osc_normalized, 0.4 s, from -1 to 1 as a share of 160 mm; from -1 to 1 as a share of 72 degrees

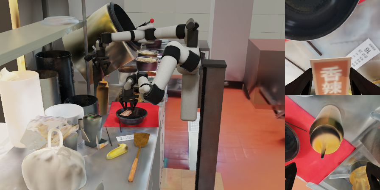R 551 -199 428, 1 0 -100, 68 -73 0, 89. L 330 42 261, 0 0 -100, -93 36 0, 47. Camera 23 1727 978, 13 -93 -34, -99 -13 0

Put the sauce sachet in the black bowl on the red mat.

[0.000, 0.000, 0.000, 0.000, 0.000, 0.000, -1.00, -0.069, -0.621, -0.211, 0.000, 0.002, -0.164, 0.19]
